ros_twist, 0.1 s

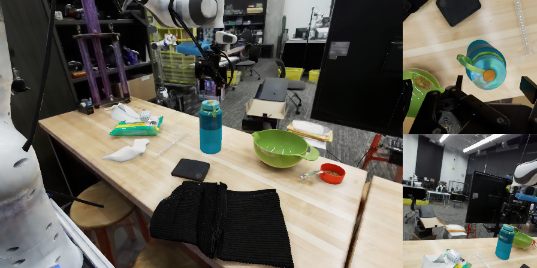R 617 -29 248, 0 0 -100, 28 96 0, 89. Camera -24 -457 478, 71 53 -46, 59 -81 -2

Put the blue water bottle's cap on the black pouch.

twist: {linear: {x: 0.002, y: 0.004, z: -0.090}, angular: {x: -0.01, y: 0.03, z: 0.08}}
gripper: {position: 0.089}
